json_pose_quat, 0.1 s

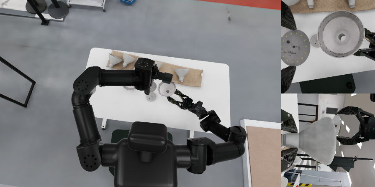R 399 -162 211, 48 87 13, 87 -49 7, 33. L 402 -32 304, -4 -11 -99, -96 27 1, 76. Camera 13 33 1354, 31 -1 -95, 2 -100 1
{"right": {"position": [0.399, -0.162, 0.211], "rotation": [0.358, -0.557, -0.354, -0.661], "gripper": 0.033}, "left": {"position": [0.402, -0.032, 0.304], "rotation": [0.048, 0.603, -0.796, 0.033], "gripper": 0.076}}

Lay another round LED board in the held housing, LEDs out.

{"right": {"position": [0.400, -0.127, 0.213], "rotation": [0.359, -0.554, -0.354, -0.662], "gripper": 0.000}, "left": {"position": [0.408, -0.068, 0.303], "rotation": [0.051, 0.601, -0.797, 0.034], "gripper": 0.065}}
